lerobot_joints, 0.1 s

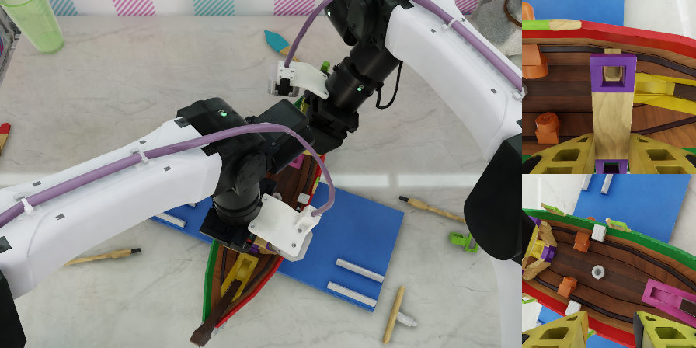R joints 24 130 124 -85 -35 -59, 362 -42 153, -24 52 -82, 95 -4 -30, 29. L joints -48 107 86 -67 0 65, 238 45 108, 1 -2 -100, -92 40 -1, 20. Camera 12 2 714, 46 3 -89, 1 -100 -2
{"right_j1.pos": 24.0, "right_j2.pos": 129.8, "right_j3.pos": 123.7, "right_j4.pos": -84.6, "right_j5.pos": -34.5, "right_j6.pos": -59.1, "right_grip.pos": 31, "left_j1.pos": -48.2, "left_j2.pos": 106.7, "left_j3.pos": 85.5, "left_j4.pos": -67.4, "left_j5.pos": 0.1, "left_j6.pos": 65.5, "left_grip.pos": 22}

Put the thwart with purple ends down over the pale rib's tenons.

{"right_j1.pos": 24.0, "right_j2.pos": 129.8, "right_j3.pos": 123.7, "right_j4.pos": -84.6, "right_j5.pos": -34.5, "right_j6.pos": -59.1, "right_grip.pos": 32, "left_j1.pos": -48.2, "left_j2.pos": 107.2, "left_j3.pos": 85.0, "left_j4.pos": -67.2, "left_j5.pos": 0.1, "left_j6.pos": 65.3, "left_grip.pos": 0}
